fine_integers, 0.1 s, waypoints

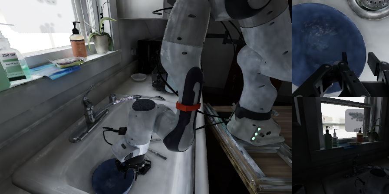R 523 165 -119, 17 4 -98, -99 3 -17, 40. Camera 457 510 433, 1 -88 -47, -100 -1 0
52256,16465,-11911,-20873,21397,-1334,4011

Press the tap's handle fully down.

50871,15553,-2497,-19540,22892,-1107,3989
